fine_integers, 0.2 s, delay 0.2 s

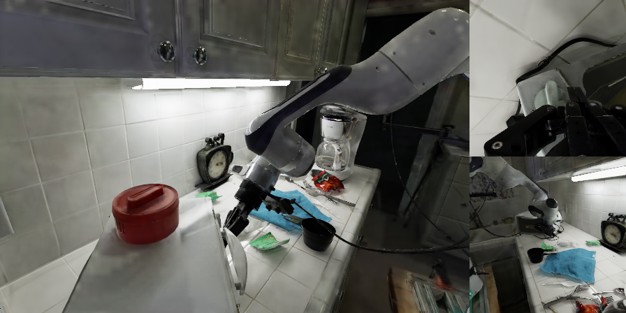R 595 112 83, 24 65 -72, -56 70 44, 0. Camera 379 532 489, 39 -86 -34, -90 -43 4
59515,11208,8312,-6713,24860,8396,0

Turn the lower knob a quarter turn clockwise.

59303,11417,8564,-6507,24747,8197,0
